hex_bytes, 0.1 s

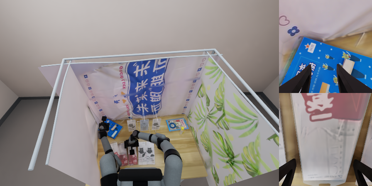R -110 1299 482, 0 100 -2, -99 0 -13, 89. L -370 1210 685, 13 64 76, 99 0 -17, 38. Camera 1316, -2 74 68, 100 3 0

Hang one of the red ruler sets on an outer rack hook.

7FA7FD81C7FE7FC80700280080080080080080091D
